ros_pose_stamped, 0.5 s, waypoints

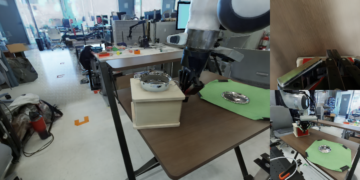R 591 158 58, 2 8 -100, -96 28 0, 7. Camera 270 452 300, 84 -30 -46, -35 -94 -2
pose: {position: {x: 0.5911, y: 0.1581, z: 0.0582}, orientation: {x: -0.598, y: 0.800, z: 0.025, w: 0.033}}
gripper: {position: 0.0067}

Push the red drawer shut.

pose: {position: {x: 0.5925, y: 0.1589, z: 0.0584}, orientation: {x: -0.598, y: 0.800, z: 0.025, w: 0.034}}
gripper: {position: 0.0074}
